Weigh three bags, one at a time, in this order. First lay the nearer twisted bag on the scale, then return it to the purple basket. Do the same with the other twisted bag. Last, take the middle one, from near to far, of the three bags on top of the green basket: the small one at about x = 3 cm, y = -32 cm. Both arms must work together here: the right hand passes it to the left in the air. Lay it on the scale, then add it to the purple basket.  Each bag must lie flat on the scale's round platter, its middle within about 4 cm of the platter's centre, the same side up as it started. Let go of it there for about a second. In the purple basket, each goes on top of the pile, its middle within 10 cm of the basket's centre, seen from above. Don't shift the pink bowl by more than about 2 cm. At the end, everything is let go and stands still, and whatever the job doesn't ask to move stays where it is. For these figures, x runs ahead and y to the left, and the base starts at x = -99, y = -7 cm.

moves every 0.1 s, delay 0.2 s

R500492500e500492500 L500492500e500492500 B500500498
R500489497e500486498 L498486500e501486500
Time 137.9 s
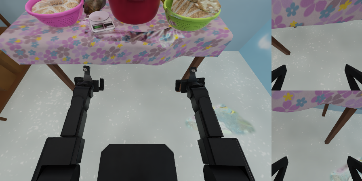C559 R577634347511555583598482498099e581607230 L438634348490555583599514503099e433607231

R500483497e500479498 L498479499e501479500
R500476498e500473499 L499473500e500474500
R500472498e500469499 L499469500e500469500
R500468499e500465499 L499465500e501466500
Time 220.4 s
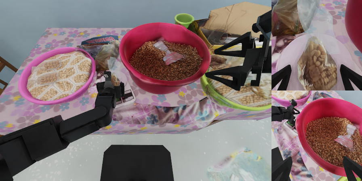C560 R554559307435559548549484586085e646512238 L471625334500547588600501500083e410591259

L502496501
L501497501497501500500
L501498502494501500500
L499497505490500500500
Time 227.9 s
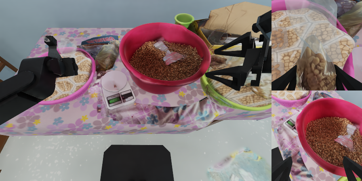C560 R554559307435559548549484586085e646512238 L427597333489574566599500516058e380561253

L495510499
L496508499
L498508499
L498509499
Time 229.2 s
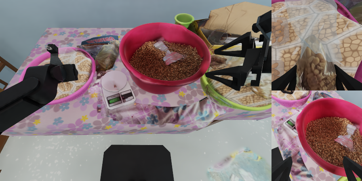C560 R554559307435559548549484586085e646512238 L425604333488575565599501517058e380564249

hold
hold
hold
L500499500500499500517
L500499500500499500517
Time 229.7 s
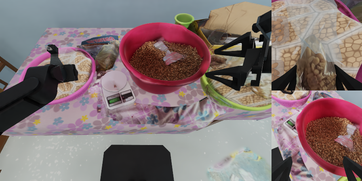C560 R554559307435559548549484586085e646512238 L425604333488575565598501517058e381564249

L501498500501500500511
L501498500
hold
hold
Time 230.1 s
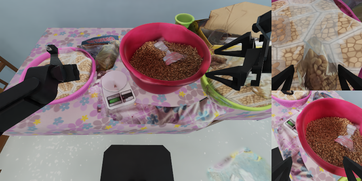C560 R554559307435559548549484586085e646512238 L424604333488575565598500518073e381564249

L501494499
L501489499
L501476500
L502464500
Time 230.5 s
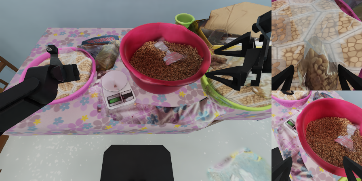C560 R554559307435559548549484586085e646512238 L424605332488575565598500519073e380564249

L502452497504502501500
L502451489503501501500
L506454482502502501500
L509455481503503501500
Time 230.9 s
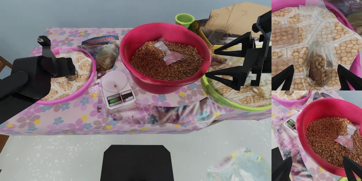C560 R554559307435559548549484586085e646512238 L424593331487576564598500521074e379559251

L507466484503503501500
L506476489503503501500
L502487494
L501491498
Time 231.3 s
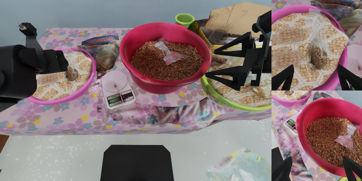C560 R554559307435559548549484586085e646512238 L426581324487575565598500520074e376552252

L500494499
L500494499
L500494499
L499495500
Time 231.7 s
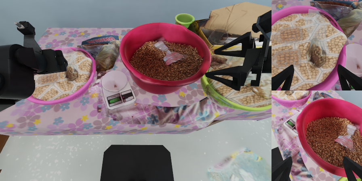C560 R554559307435559548549484586085e646512238 L426579323488575565598500519074e375551252

L500496500
L500497500
L500498500
hold
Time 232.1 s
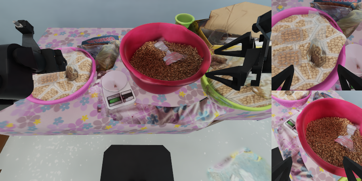C560 R554559307435559548549484586085e646512238 L426578323487574566598500518074e375550252

hold
hold
hold
hold
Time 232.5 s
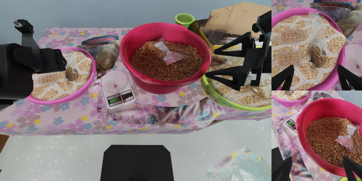C560 R554559307435559548549484586085e646512238 L426578323487574566598500518074e375550252

hold
hold
hold
hold
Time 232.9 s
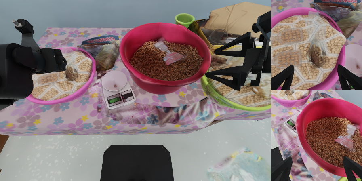C560 R554559307435559548549484586085e646512238 L426578323487574566598500518074e375550252

hold
hold
hold
hold
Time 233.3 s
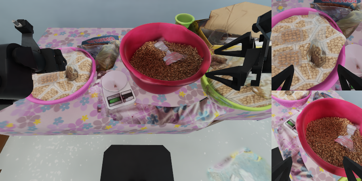C560 R554559307435559548549484586085e646512238 L426578323487574566598500518074e375550252

done
